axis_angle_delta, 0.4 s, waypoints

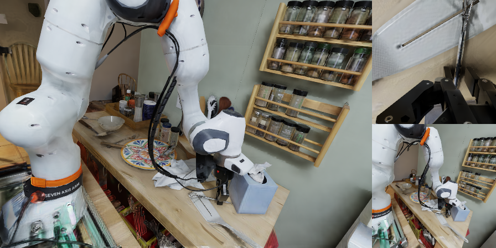R 436 -287 13, 9 -9 -99, 73 68 0, 24. Camera -87 -508 507, 70 61 -38, 70 -69 18

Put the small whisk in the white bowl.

position: 0.0 0.0 -0.2; rotation: -0.66 -0.37 -0.65 0.4; gripper: 2.4
